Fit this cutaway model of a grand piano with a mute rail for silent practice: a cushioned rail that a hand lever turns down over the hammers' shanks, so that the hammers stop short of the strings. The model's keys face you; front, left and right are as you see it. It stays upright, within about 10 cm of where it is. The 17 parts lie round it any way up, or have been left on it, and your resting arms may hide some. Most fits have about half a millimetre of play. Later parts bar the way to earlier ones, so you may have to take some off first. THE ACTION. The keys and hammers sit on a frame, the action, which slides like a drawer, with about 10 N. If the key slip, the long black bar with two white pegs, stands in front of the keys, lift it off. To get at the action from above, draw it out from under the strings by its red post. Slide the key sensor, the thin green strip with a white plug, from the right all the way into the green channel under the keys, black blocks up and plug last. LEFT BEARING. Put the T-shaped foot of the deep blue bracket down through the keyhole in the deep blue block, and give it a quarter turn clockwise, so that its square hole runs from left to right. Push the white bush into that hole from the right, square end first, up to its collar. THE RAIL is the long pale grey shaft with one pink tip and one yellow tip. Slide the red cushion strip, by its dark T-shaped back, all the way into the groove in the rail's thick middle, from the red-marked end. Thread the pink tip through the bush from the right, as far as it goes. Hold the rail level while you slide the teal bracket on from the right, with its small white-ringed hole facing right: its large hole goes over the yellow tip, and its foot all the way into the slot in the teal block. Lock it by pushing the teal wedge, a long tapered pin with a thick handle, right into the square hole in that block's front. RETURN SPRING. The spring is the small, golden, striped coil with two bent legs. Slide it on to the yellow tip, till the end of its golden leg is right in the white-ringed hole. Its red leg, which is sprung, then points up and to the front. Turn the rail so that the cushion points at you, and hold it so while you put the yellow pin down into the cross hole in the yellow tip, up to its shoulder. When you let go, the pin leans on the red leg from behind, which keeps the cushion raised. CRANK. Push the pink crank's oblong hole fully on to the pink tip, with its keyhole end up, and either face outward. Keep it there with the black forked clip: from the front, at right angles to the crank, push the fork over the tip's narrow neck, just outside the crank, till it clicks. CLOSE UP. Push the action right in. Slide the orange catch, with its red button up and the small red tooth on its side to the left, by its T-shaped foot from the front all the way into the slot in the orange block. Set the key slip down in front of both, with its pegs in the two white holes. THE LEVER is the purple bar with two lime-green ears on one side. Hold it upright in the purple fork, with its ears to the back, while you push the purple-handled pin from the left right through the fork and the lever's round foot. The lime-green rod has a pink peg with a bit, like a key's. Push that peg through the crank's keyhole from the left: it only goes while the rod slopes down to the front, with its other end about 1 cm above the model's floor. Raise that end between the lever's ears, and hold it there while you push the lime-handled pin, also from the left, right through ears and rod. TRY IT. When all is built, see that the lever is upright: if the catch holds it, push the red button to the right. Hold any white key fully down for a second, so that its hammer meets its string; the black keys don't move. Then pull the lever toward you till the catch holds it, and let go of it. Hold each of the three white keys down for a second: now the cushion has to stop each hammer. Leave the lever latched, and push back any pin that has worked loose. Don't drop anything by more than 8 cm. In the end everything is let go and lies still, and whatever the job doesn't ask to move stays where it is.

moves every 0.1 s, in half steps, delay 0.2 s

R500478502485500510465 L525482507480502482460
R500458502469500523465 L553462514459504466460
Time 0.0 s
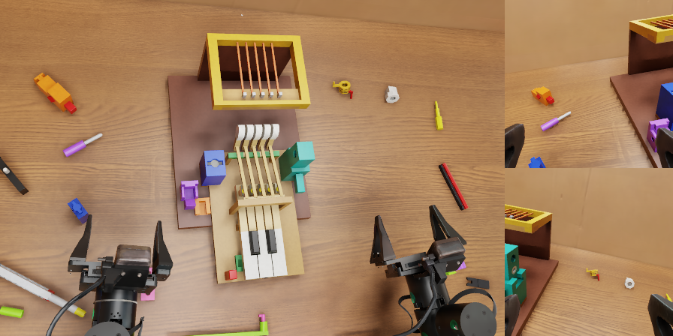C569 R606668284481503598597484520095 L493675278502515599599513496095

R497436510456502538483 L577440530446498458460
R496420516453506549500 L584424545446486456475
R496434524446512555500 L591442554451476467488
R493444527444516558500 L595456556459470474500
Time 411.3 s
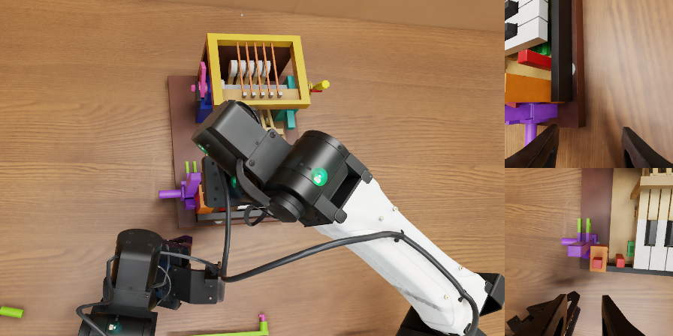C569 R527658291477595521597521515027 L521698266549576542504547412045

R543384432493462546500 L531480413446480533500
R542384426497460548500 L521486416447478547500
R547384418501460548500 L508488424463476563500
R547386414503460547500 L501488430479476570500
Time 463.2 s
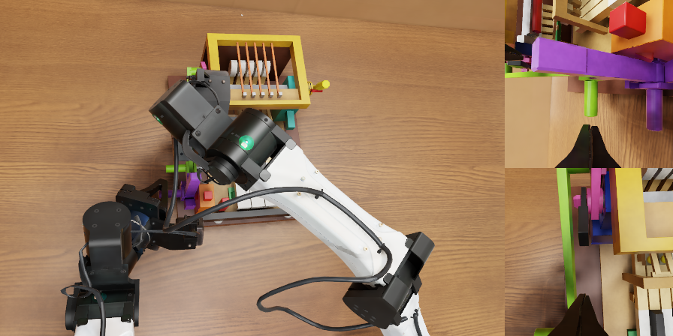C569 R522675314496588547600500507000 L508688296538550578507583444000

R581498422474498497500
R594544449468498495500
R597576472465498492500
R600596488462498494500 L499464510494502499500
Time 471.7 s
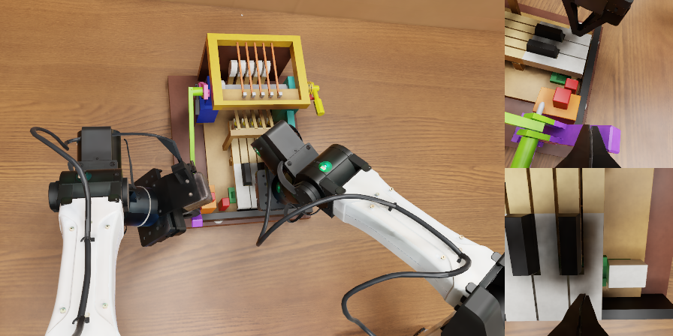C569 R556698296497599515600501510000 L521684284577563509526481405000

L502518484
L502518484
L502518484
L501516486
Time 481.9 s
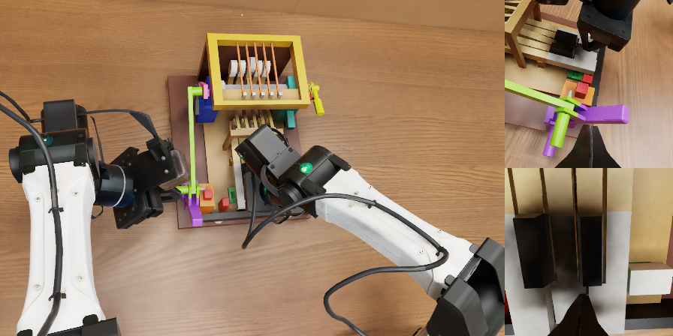C569 R553702296500599514600499508000 L513676289578563507526479406000

R486510497
R488510497
R486510497
R486510497
R486510497
R486510497
R486512497
R486512497
R486510497
R488512497
R486512497
R486512497
R486512497
R488512497
R486512497
R486512497
R486512497
R488512497
R486512497
R486512497
R479476504505498507500
R471440511511498511500
R471426511511498511500
R469412511511498513500
R459434510509498511500
R451456507509498511500
R443466506509498511500
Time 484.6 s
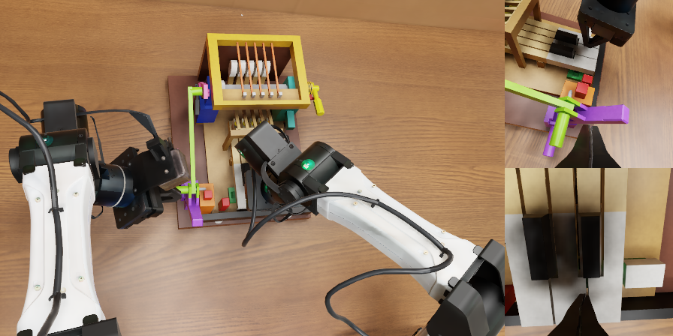C569 R553698296501599513600498508000 L513676289578563507526479406000

R445474502505498509500
R445474502505500507500
R445472502505500507500
R460482498505500507500
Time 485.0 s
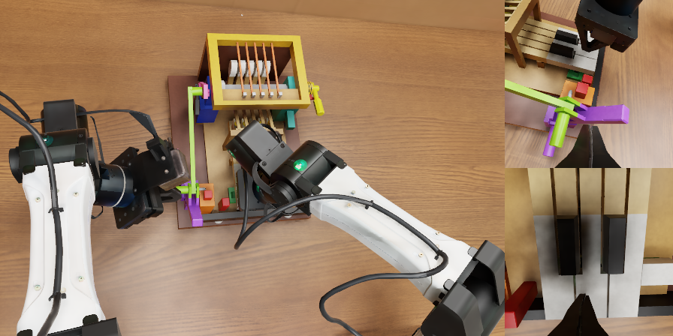C569 R548698296500599514600499509000 L513676289578563507526479406000

R474494495504500504500
R484494496
R484498496
R484502496
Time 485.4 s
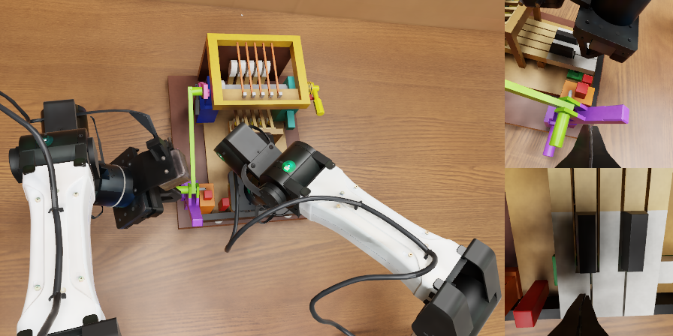C569 R546698295500599514600499509000 L513676289578563507526479406000

R482508496
R484510496
R484508496
R484510496
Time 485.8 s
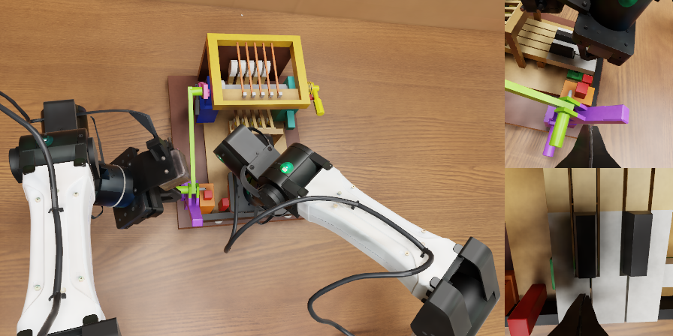C569 R546700295500599514600499508000 L513676289578563507525479406000

R484512496
R484514496
R484510496
R484510496
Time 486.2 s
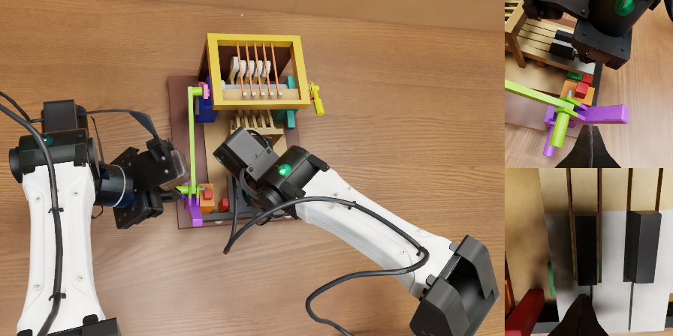C569 R546702295500599514600499508000 L513676289578563507525479406000

R484510496
R484510496
R484510496
R484510496
R484510496
R484510496
R484510496
R484512496
R484512496
R485512494
R484512496
R484512496
R484512496
R484512496
R484512496
R484512496
R484512496
R484512496
R484512496
R484512496
R484512496
R484512496
R486468501499496506500 L476478500501490506530
R489424505501496508500 L452456497501480512530
R499392526497476528500 L432456497494458521517
R505368549495456550500 L427466502487444529500
R516366558497442566500 L425472508481430528500
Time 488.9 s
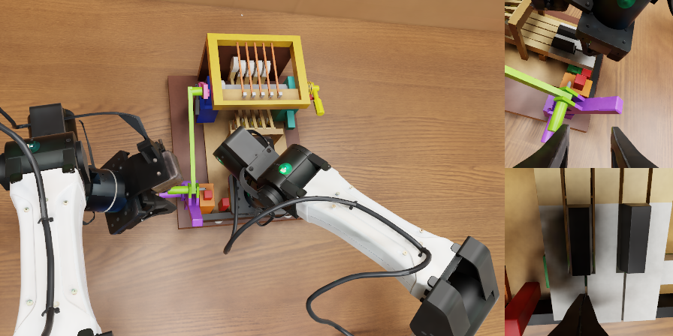C569 R547700294501599512600497509000 L509673287575565511532478408029

R511368551504430575500 L423476510479420524500
R502376534514422580500 L421476508480414516500
R499378528522420581500 L423472504483410512500
R503368528538424580500 L423468504487408507500
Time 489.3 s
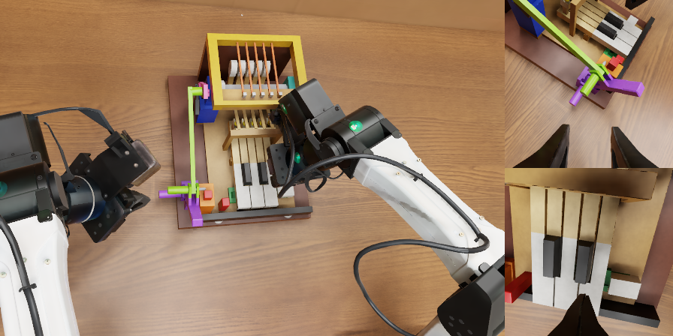C569 R557689304477597503594521526000 L497667288558575532563483424030

R507358529550428582500 L421464502490408503500
R510358539564434579500 L422462498494408497500
R515364550573438576500 L424460498501410494500
R523394567575444568500 L448476499501436494500
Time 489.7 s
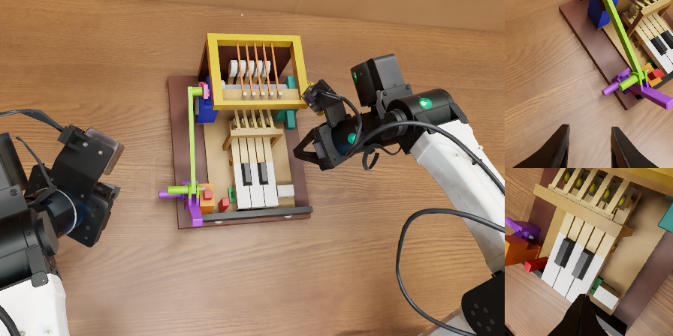C569 R564678312446584502572545553000 L486660288535578551590487459030

R528416583580450565500 L468492499497460494500
R528452597577458556500 L482506502494478495500
R530480596569464547500 L487506505496488498500
R531494588566470541500 L489504505496492500500
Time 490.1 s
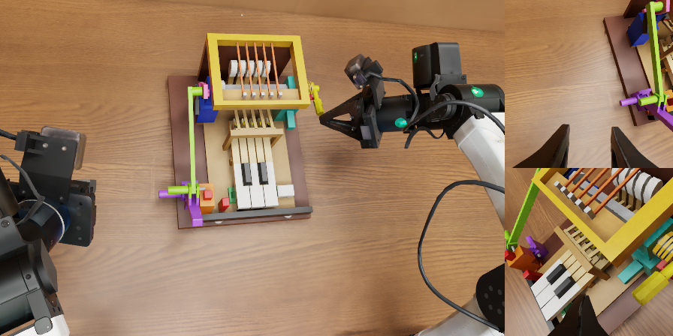C569 R575671327421560514543538581000 L479655287520577561598485487030

R533496586569474537500 L491504505498494500500
R508490563555478530500 L491504505
R482484542544482525500 L493502505
R461472524530486519500 L498502504
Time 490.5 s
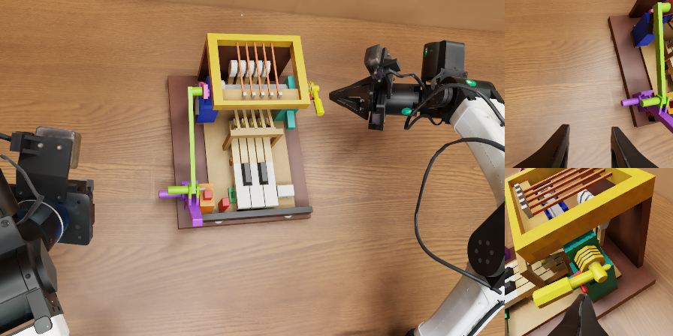C569 R582680341413546520533523592000 L478655287518578560598485490030

R453470507516488516500
R457478491503488514500
R465478488499490514500
R475476491501492512500
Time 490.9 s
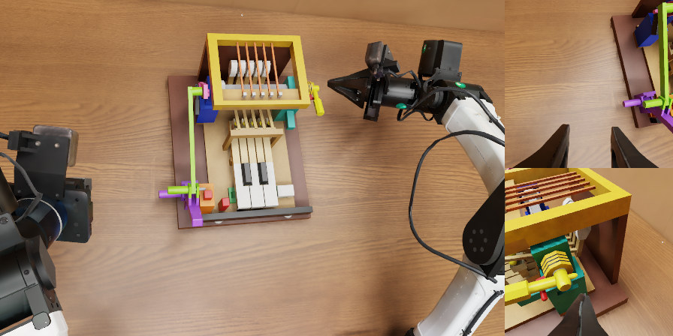C569 R581682347411539524529509595000 L478656288518578560598484491030

R477474492501492512500
R477474492501492510500
R477474492501492510500
R481476494503492510500
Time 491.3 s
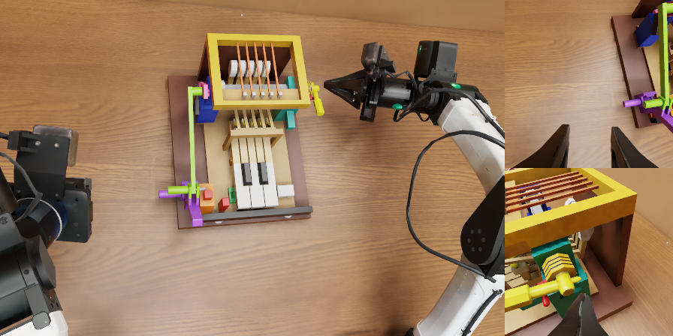C569 R580682346410538523529510595000 L477656288518578560598484491030

R488478497503494506500
R494482499504496504500
R498486504
R500488504
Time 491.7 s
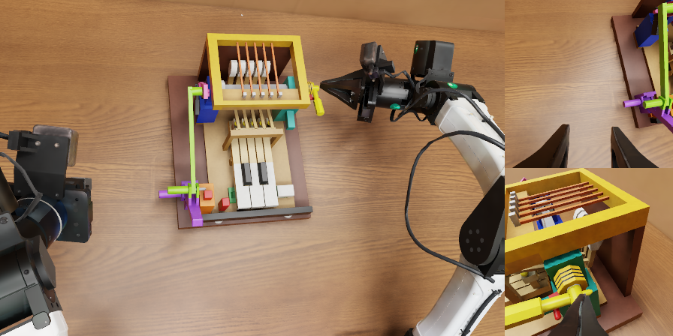C569 R578680345408534520526512596000 L477656288518578560598484491030

R500490504
R500496504
hold
hold
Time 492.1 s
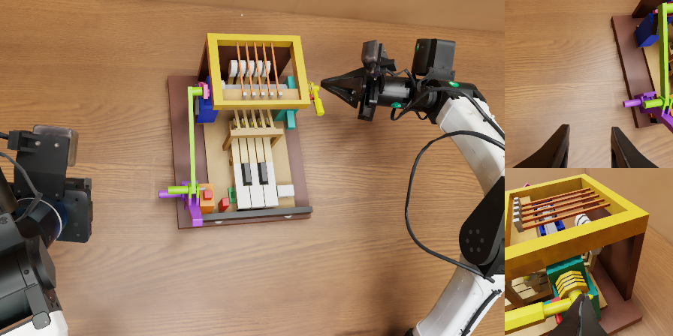C569 R577679345408533520525512596000 L477656288518578560598484491030

hold
hold
hold
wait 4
R496504500
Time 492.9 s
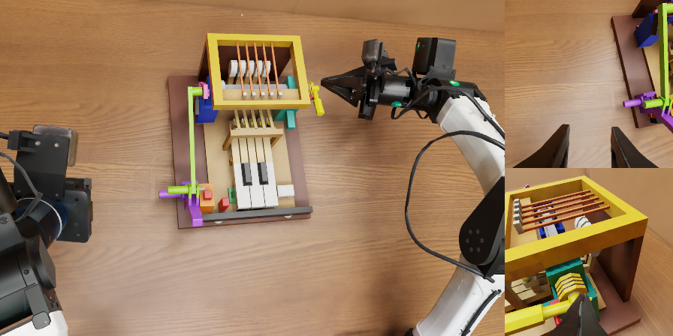C569 R577678345408533520524511596000 L477656288518578560598484491030

R492506499
R488508497
R486510495
R487512493494502499500
R487516489490504499500
R487514489492504499500
